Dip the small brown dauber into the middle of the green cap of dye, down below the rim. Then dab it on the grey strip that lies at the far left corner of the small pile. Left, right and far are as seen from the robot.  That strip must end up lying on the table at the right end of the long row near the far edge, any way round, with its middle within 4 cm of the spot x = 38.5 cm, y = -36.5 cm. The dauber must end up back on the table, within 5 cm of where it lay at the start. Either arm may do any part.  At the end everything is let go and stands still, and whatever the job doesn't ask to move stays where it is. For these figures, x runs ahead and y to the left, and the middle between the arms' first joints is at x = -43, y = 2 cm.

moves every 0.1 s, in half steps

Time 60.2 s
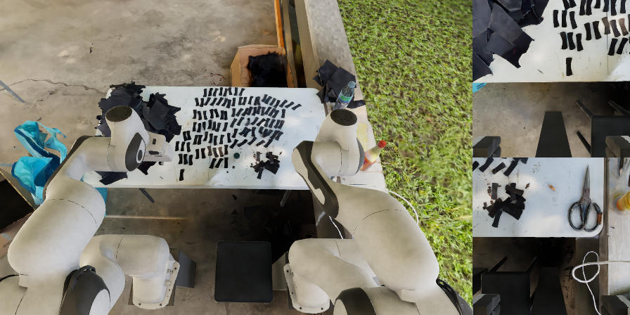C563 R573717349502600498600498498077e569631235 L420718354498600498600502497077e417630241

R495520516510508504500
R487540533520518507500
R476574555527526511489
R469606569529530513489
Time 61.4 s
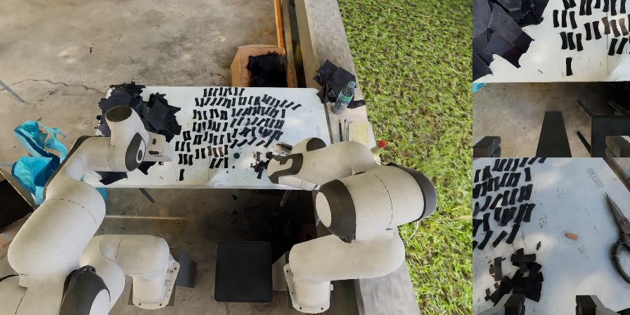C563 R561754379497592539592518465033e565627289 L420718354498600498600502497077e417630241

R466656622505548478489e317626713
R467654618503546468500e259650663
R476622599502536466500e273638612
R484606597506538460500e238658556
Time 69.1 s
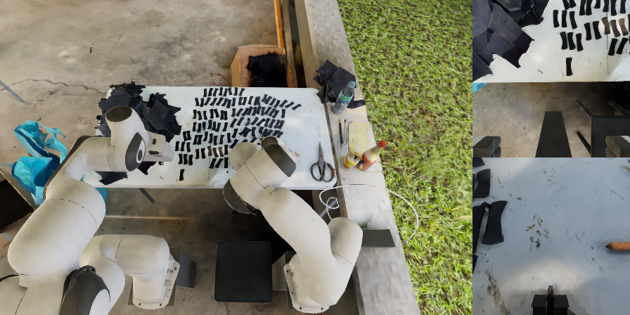C563 R554790404529589536577501436004e517666318 L420718354498600498600502497077e417630241

R446416500499456526500
R410426502500446534500
R426432507501456530500
R414442510503454528500
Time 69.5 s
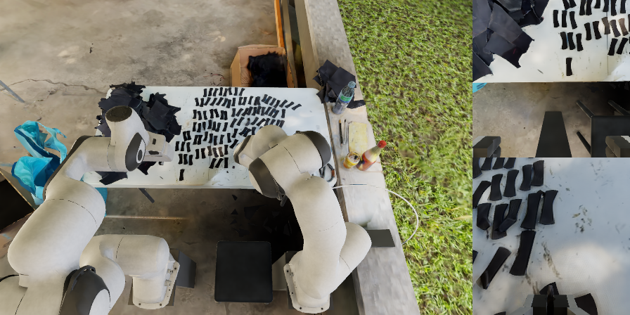C563 R541782404507592539588512455004e535653321 L420718354498600498600502497077e417630241

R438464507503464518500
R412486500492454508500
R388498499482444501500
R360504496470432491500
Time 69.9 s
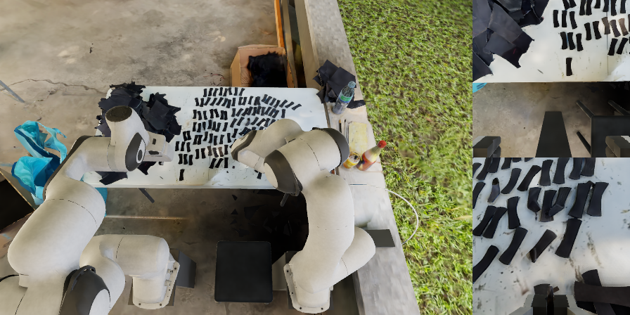C563 R528779403492594533596516476004e542648320 L420718354498600498600502497077e417630241

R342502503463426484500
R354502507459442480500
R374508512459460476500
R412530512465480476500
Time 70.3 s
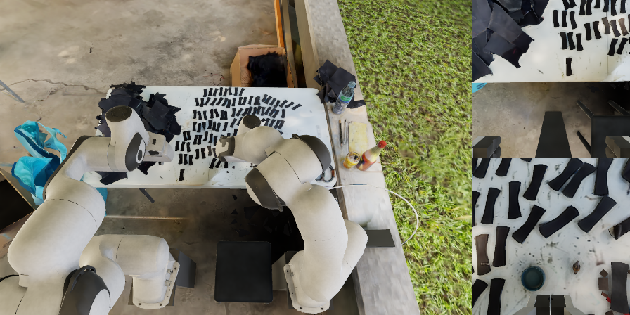C563 R505777399490599510599509506001e531649313 L420718354498600498600502497077e417630241

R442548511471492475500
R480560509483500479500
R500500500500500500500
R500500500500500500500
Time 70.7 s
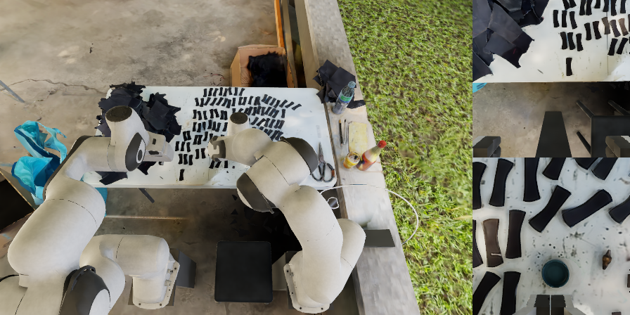C563 R499780398495600501600505508001e525653313 L420718354498600498600502497077e417630241

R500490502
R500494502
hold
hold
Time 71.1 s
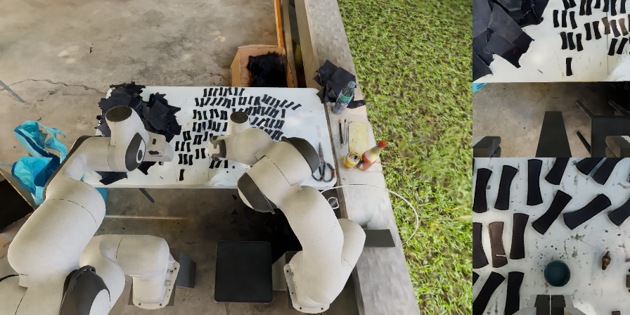C563 R498779398495600502599505508001e526652313 L420718354498600498600502497077e417630241

R504502500
R518508507516512507508
R533514515535522516508
R549520520551532522512
R561522517555536524509
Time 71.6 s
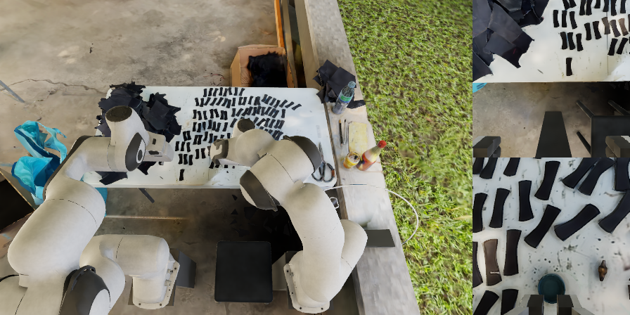C563 R501781401487597520599513499013e528652315 L420718354498600498600502497077e417630241

R567520517554536502514
R569516523551536480508
R557516525544534466507
R537522520540530460500
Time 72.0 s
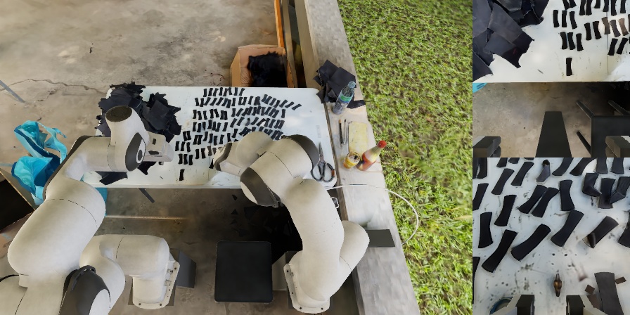C563 R512783403496592540598511486024e528655318 L420718354498600498600502497077e417630241

R513520515531520469500
R497514518523512479500
R495510524518506489500
R501504532512506495500
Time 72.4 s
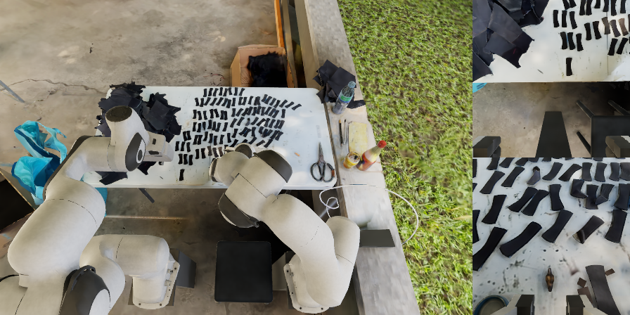C563 R513785400510587548598500481024e512662308 L420718354498600498600502497077e417630241

R506500534510506498500
R503500530508506500500
R497504520506504500500
R492508508
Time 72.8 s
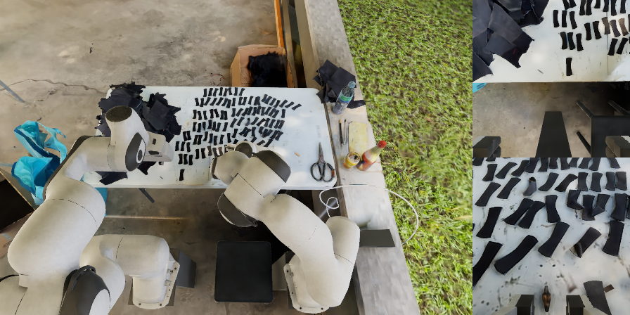C563 R514784405511586550598500479024e511664308 L420718354498600498600502497077e417630241

R494508502
R496504498
hold
R500498498
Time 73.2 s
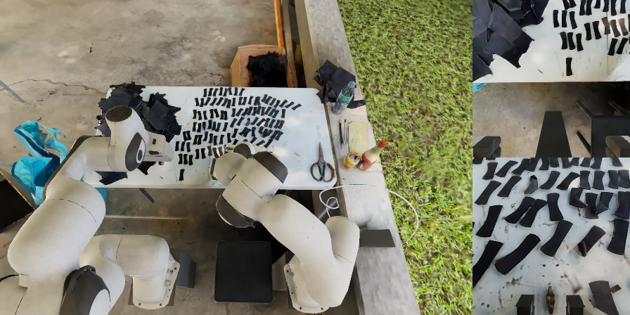C563 R513786405512585551598500478024e510666309 L420718354498600498600502497077e417630241

R502496498
R504496500
R504496498
R502496498
R502498498
R500498496
R500498496
R500498496
R500498496
R500498496
R500498496
R500498496
R500498496
R500506504
R500512510
R501518514
R501518516
R501522516
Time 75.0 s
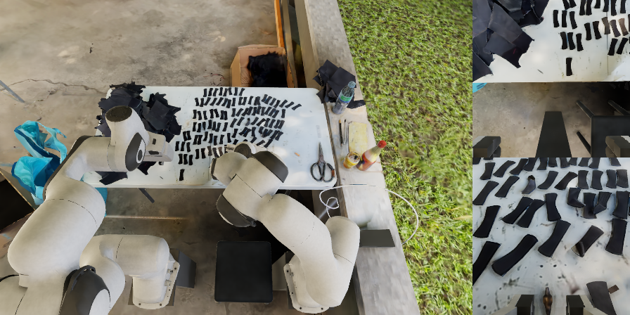C563 R514786405512585551597500477024e510666309 L420718354498600498600502497077e417630241

R497526516
R495530514
R495526516
R497526516
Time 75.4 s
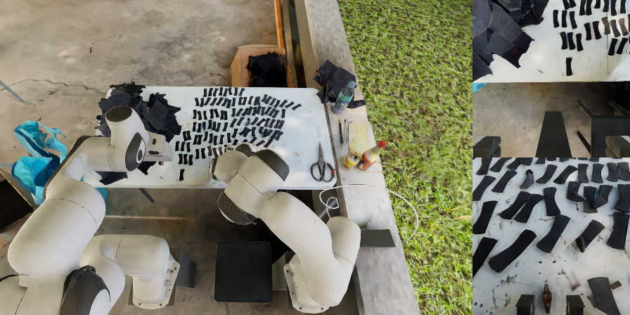C563 R514788404511586550597501477024e511666310 L420718354498600498600502497077e417630241

R497526518
R497524518504496496500
R497522520504496496500
R497518520504496496500
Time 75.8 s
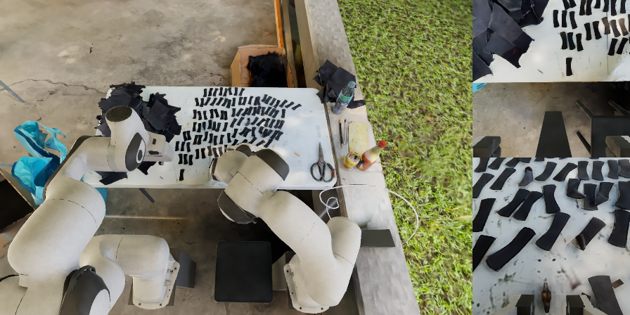C563 R514789404511586550597501477024e511667311 L420718354498600498600502497077e417630241

R497516520504496498500
R497516518
R497516518
R499514516
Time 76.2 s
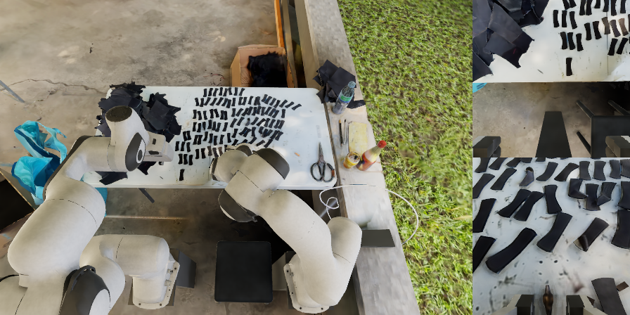C563 R514790405511585551597501477024e512668313 L420718354498600498600502497077e417630241

R499510514
R498506508
R498502502
hold
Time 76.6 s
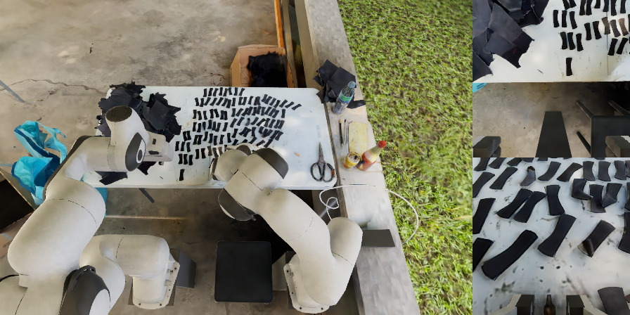C563 R514791407511585551598500478024e511670314 L420718354498600498600502497077e417630241

hold
R500496498
R502496498
R502496498
R502496498
R502496498
R500496498
R500496498
R500496498
R500496498
R500496498
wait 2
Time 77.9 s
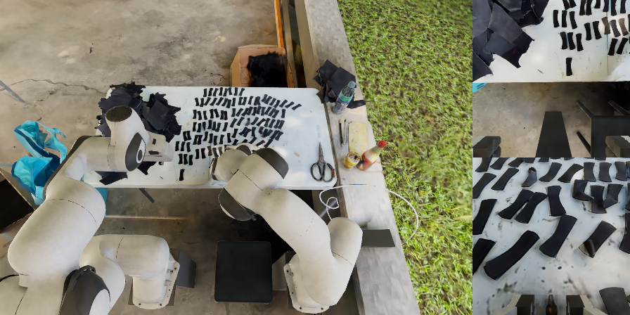C563 R514791407511585552598500478024e511670314 L420718354498600498600502497077e417630241

hold
R502500496
R502504498
R502506498
R500508500
R500510500
R500514500
R500518500
R500522500
R500524502
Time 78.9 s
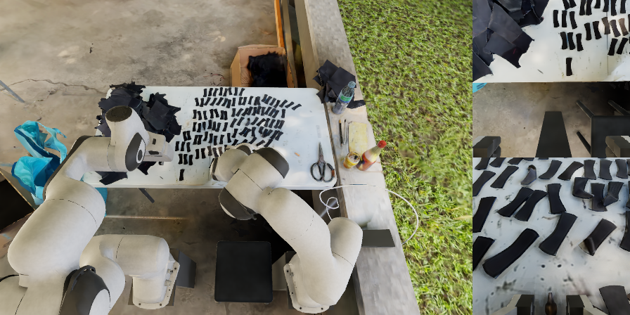C563 R514791407511585551598500478024e512670314 L420718354498600498600502497077e417630241

R500526504
R500500500
hold
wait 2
R500500500500500500495
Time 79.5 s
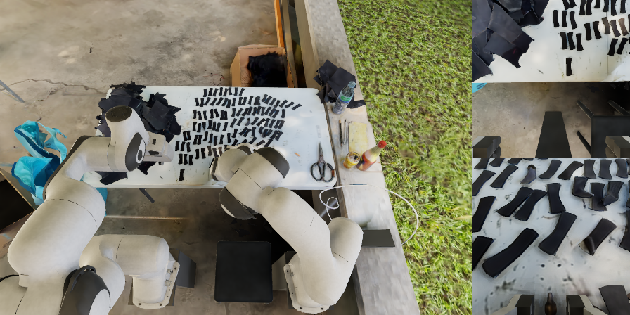C563 R514792407511585551598501478023e512670315 L420718354498600498600502497077e417630241

R500500500500500500495
R500500500500500500495
R500500500500500500495
R500500500500500500495
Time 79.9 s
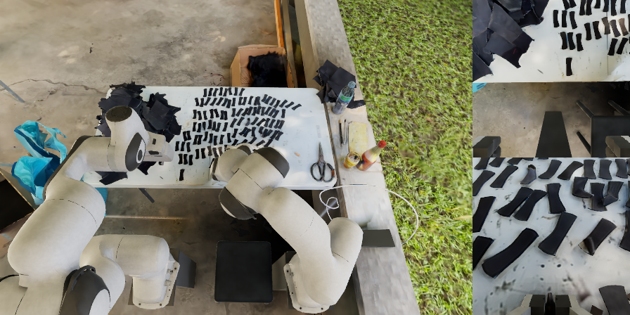C563 R514792407511585551598501478008e512670315 L420718354498600498600502497077e417630241

R500500500500500500495
R500500500500500500495
R500500500500500500495
R500500500500500500495
R500500500500500500495
R498486498496494506508
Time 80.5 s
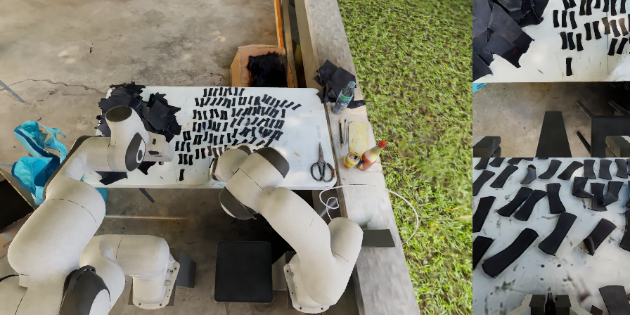C563 R514792407511585551598500479007e513669315 L420718354498600498600502497077e417630241

R498470498493490512500
R490446498483480525500
R484424499476470537500
R468418499466466536500
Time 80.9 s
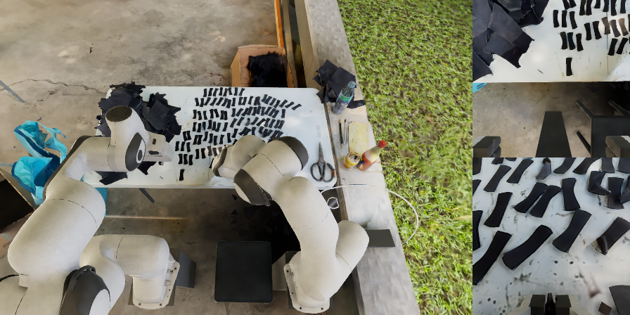C563 R511788406497590544599509488007e525661321 L420718354498600498600502497077e417630241

R454420496457464528500
R437446487448462506500
R419476476443462489500
R429510469447476472500
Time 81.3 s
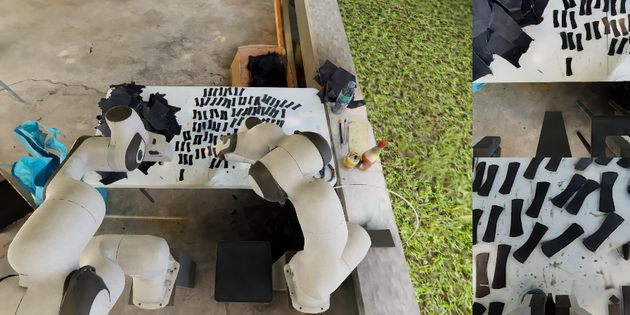C563 R504779404486598516599513506007e533651318 L420718354498600498600502497077e417630241

R445536472454490464500
R473548483471500471500
R494554496485504481500
R504546508493506488500
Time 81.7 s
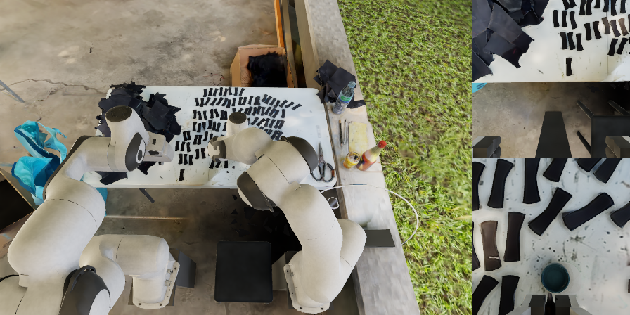C563 R499782399497600501600503510007e526654315 L420718354498600498600502497077e417630241

R507532514498506492500
R501518516500506496500
R495510516500506496500
R493508516500506498500
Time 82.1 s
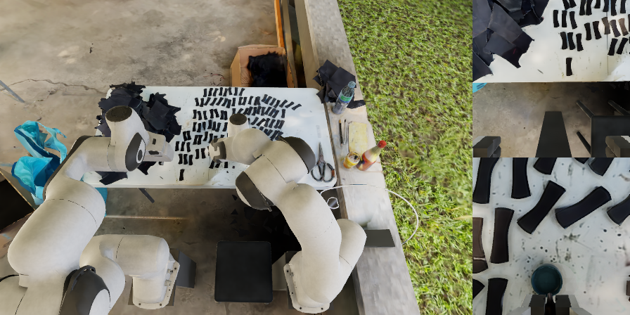C563 R501784399499600500600501509007e525655316 L420718354498600498600502497077e417630241

R493508514500506498500
R493510512
R496510508
R498508504
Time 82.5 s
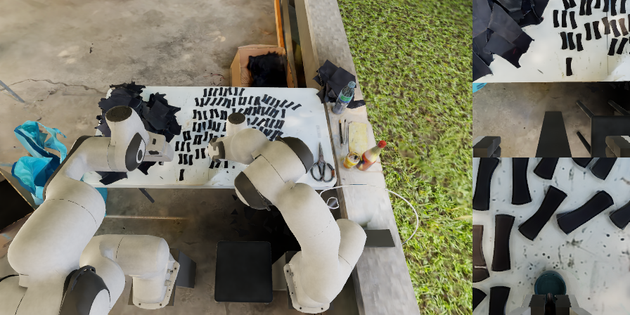C563 R500785400500600500600500507007e524657316 L420718354498600498600502497077e417630241

R500504502
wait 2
R500496498
R500496498
R500496498
R500496498
R500496498
R500496498
R500496498
R500496498
R500496498
R500496498
hold
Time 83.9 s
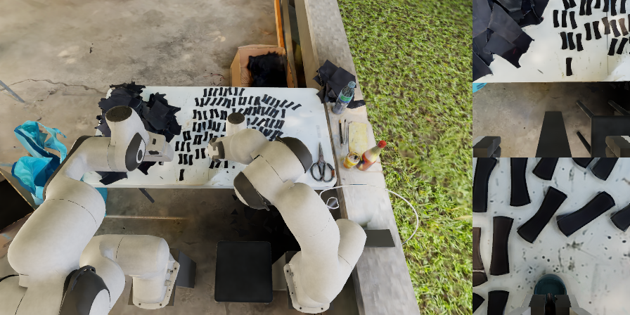C563 R499786401500600500600500506007e523657317 L420718354498600498600502497077e417630241

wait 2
R502508496
R500516496
R500522496
R500524496
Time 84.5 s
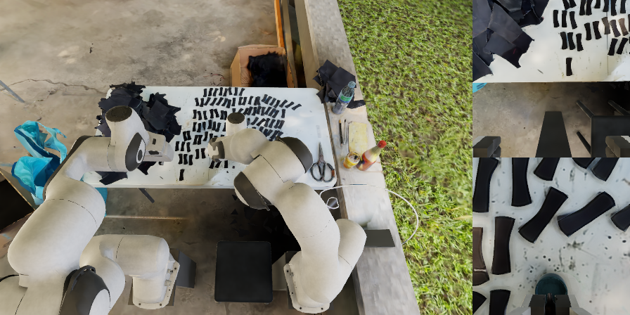C563 R499785401500600500600500507007e523657317 L420718354498600498600502497077e417630241

R500530496
R500534498
R500536498
R500532502
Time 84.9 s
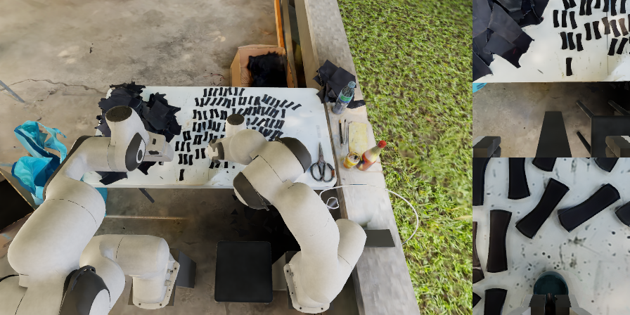C563 R499787399501600499600499507007e523658317 L420718354498600498600502497077e417630241

R498528504
R498522506
R496520508
R496518508
R496518508
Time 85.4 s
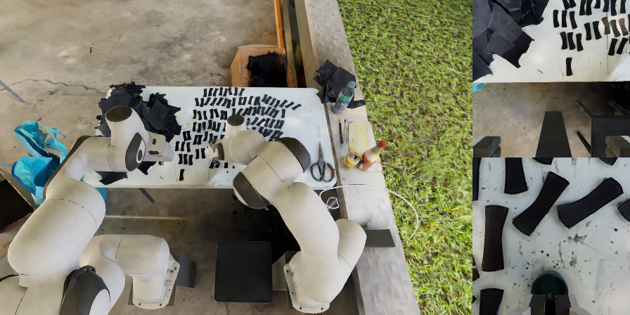C563 R500789399501600498600499507007e523659317 L420718354498600498600502497077e417630241

R496518510
R496514508
R496508506
R496508504
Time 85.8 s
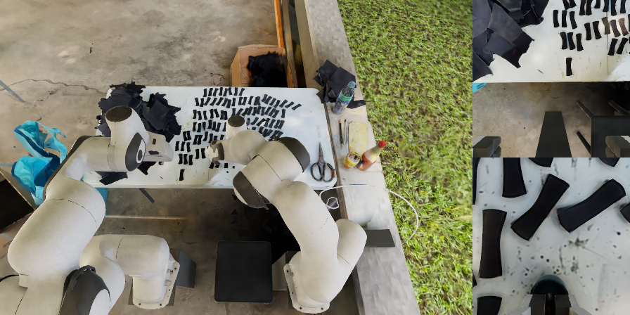C563 R499790400500600500600500506007e523660318 L420718354498600498600502497077e417630241

R498508502
R498506500
R500506500
R500506500
R500492500
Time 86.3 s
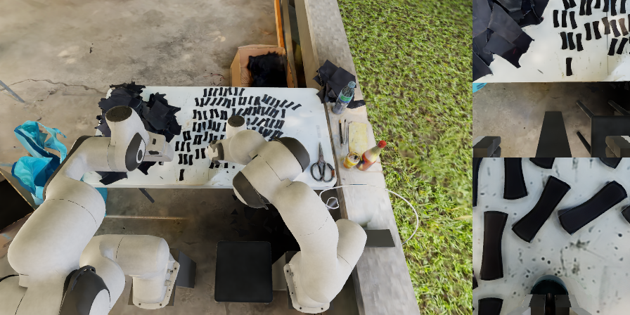C563 R499790400500600500600500506007e523660318 L420718354498600498600502497077e417630241

R500478500
R516462499
R532446497
R560444493
R583446486
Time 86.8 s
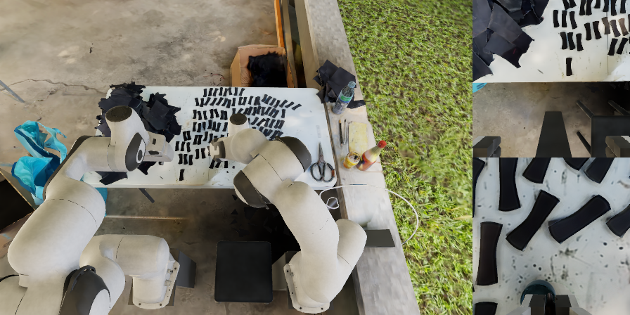C563 R501788402500600502600500506007e523659318 L420718354498600498600502497077e417630241

R597456478
R601464473
R595472472
R585478470
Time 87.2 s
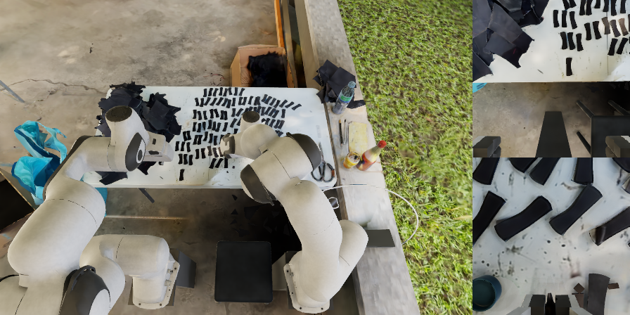C563 R516786403501600501600499506007e529655319 L420718354498600498600502497077e417630241

R571488471
R559494471
R539492472
R525496475
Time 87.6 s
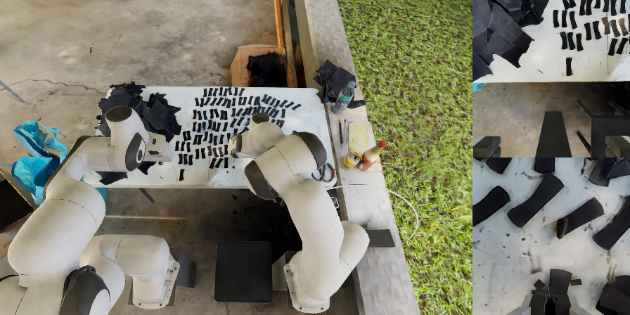C563 R525788402501600500600499506007e531655320 L420718354498600498600502497077e417630241

R513500475
R509504478
R507506480e516490503
R507508484e514494505
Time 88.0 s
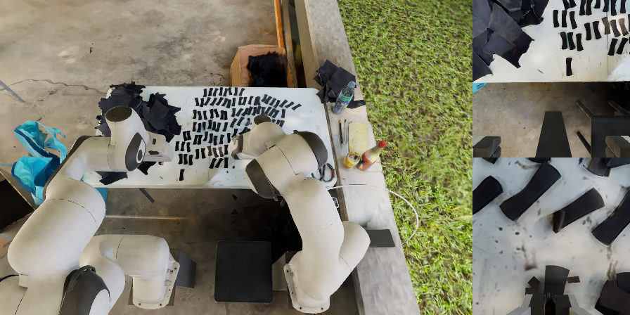C563 R526790400500600500600500506007e532655321 L420718354498600498600502497077e417630241

R505510486
R507504488
R505502488
R505508488
R505508488
R505508488
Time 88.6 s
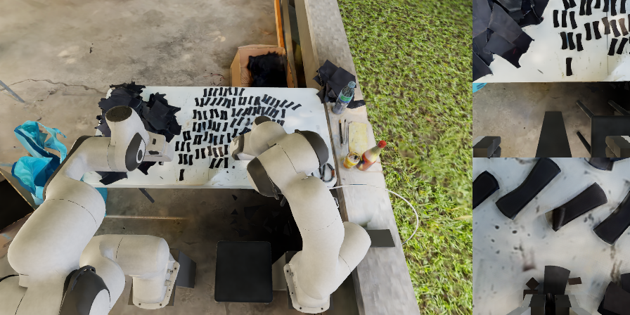C563 R526791400499600500600501506007e533655322 L420718354498600498600502497077e417630241

R505508488
R505508488
R505508488
R505508488
R505508488
R505508488
R502494494
R500480500
R510458504504498498500
R520436507510498498500
R555432520524498499500
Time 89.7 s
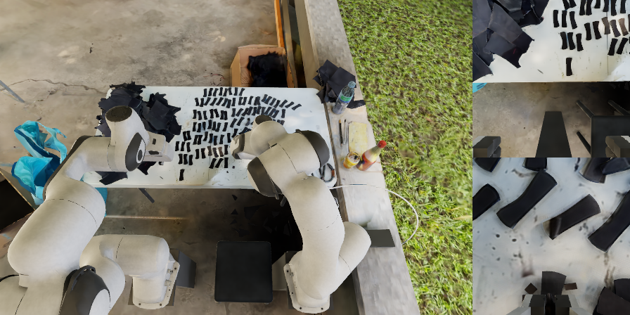C563 R527788403499600504600501505007e534655323 L420718354498600498600502497077e417630241

R585432526536496500500
R607448521540496502500
R615464515540498504500
R606482505536498504500
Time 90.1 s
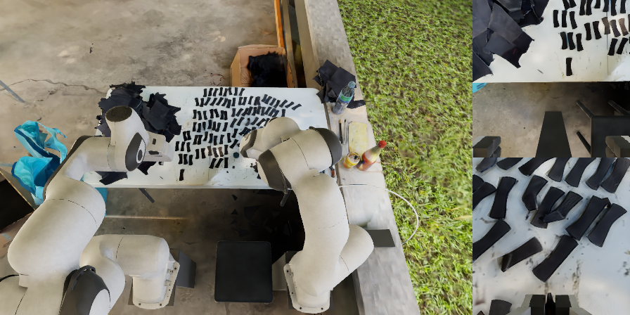C563 R542784410499597526600500505007e543653325 L420718354498600498600502497077e417630241

R592490502534498502500
R568504489526496503500
R547518480520496501500
R525528471510496500500
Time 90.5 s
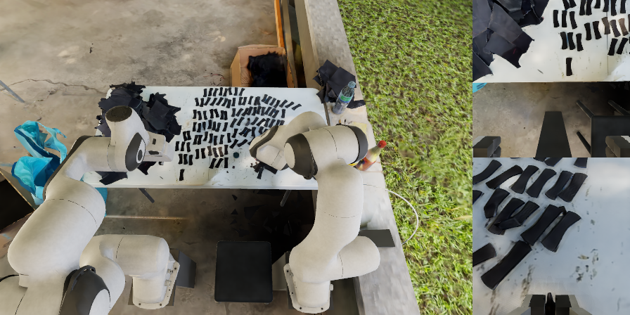C563 R554786411498592539600501504007e560654332 L420718354498600498600502497077e417630241

R507534468506494500500
R493528472502492498500
R489520476502492498500
R491506484502492498500
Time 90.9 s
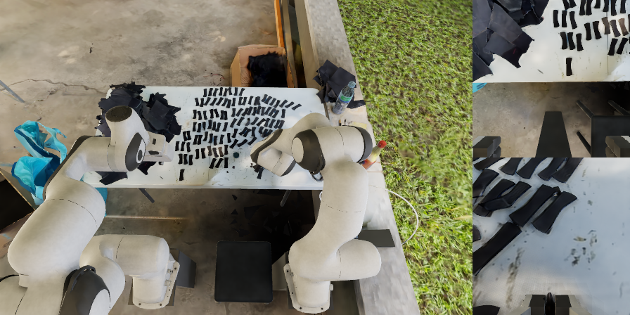C563 R555791408498591540600500503007e565658336 L420718354498600498600502497077e417630241

R491500486500492500500
R491500486500492500500
R491500486500492500500
R491500486500492498500
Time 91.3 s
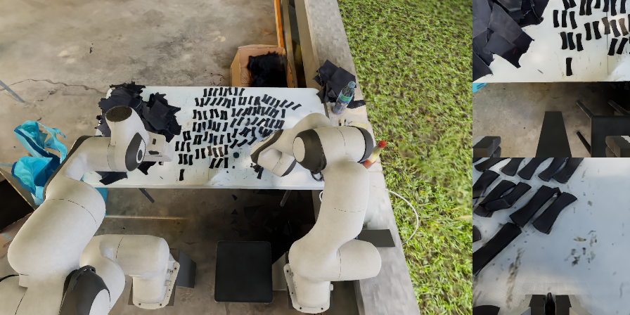C563 R555791408498591541600500504007e566658336 L420718354498600498600502497077e417630241

R491500486498492498500
R491500486
R493500488
R495500488
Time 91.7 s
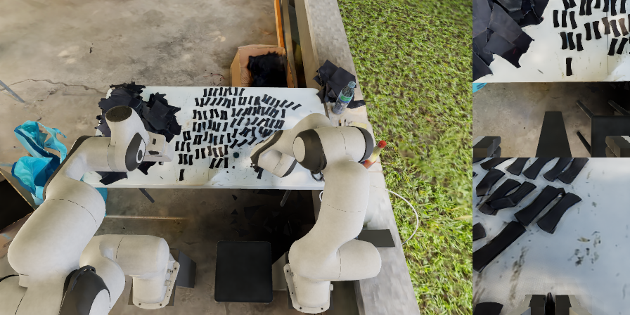C563 R554791408498591541600500506007e566658336 L420718354498600498600502497077e417630241

R495500488
R498498494
R500496500
R500496500498500500514
R500496500498500500512
R500494500498500500507
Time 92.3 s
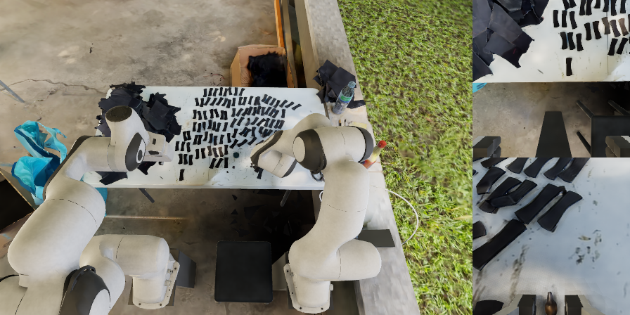C563 R554792407498591541600500507019e566658336 L420718354498600498600502497077e417630241

R500494502
R502492502
R502492504
R502492504
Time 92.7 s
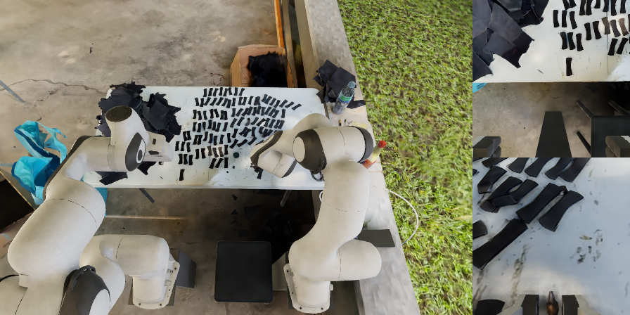C563 R554792407498591541600499507017e566658336 L420718354498600498600502497077e417630241

R500474502
R498456502498502502500
R470438495496506506507
R439424487494510508507
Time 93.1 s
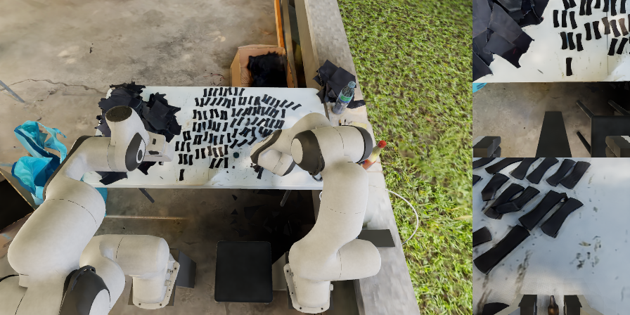C563 R553788408497592540600500507022e562656334 L420718354498600498600502497077e417630241

R401434474494516510510
R372448464494518510507
R368474460494516508506
R382498461496512506500
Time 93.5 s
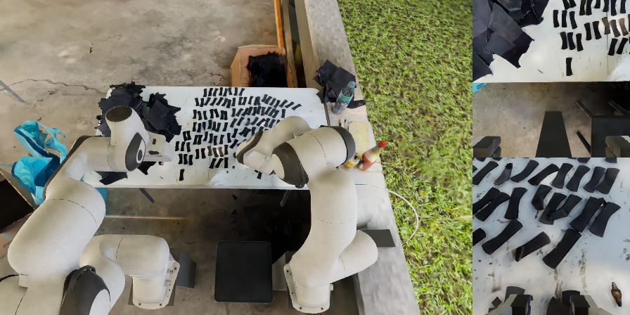C563 R535782404496592538600504502030e548651326 L420718354498600498600502497077e417630241

R421524474498510504500
R453542488498508502500
R488550503498508502500
R503552512500508500500
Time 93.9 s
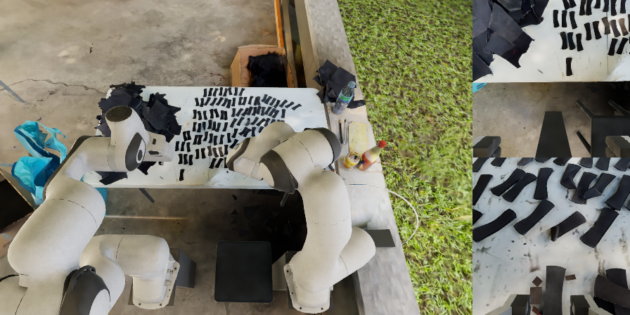C563 R526787400495593536600505501030e541653325 L420718354498600498600502497077e417630241

R503538516502508502500
R501522518504506502500
R497510516506506502500
R495504516506504502500
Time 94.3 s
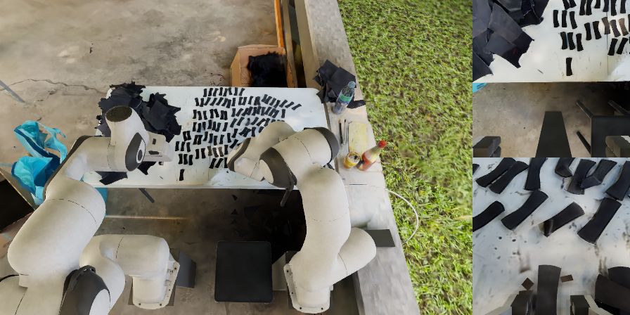C563 R527790400496594535600505499030e541656328 L420718354498600498600502497077e417630241

R493502514506504502500
R493502512504504502500
R496504510
R500504506
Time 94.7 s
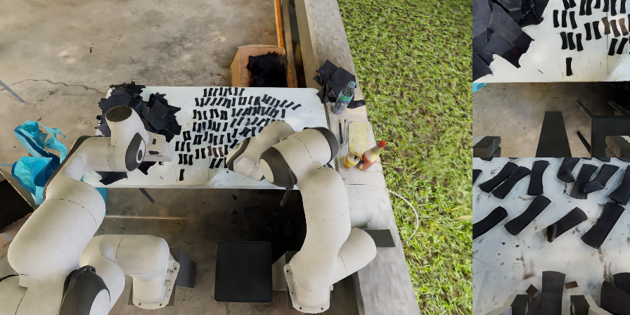C563 R526790401496593537600505498030e542656328 L420718354498600498600502497077e417630241

R500502504
hold
hold
hold
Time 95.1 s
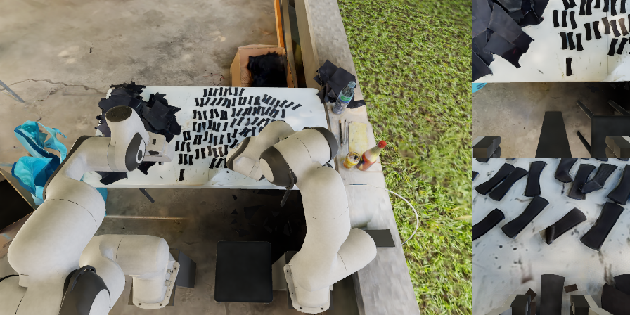C563 R526791402496593537600506497030e542657329 L420718354498600498600502497077e417630241

hold
hold
hold
hold
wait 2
